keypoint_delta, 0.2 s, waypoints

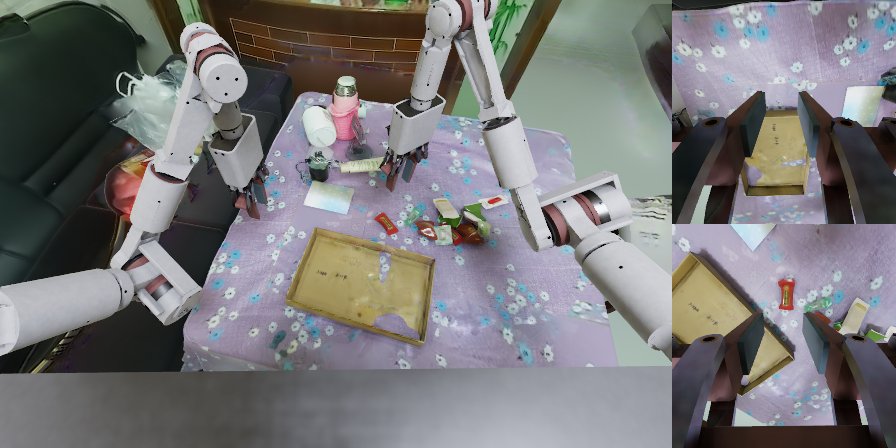R 141 519 451, -1 100 0, 83 0 56, 36. L -149 518 380, 1 100 1, 28 -1 96, 30. Base. Head 0 57. Camera 716, 1 84 55, 100 -1 0

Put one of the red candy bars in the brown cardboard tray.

R497509502495501500502501505 L500500500502500504499500495 B500500500
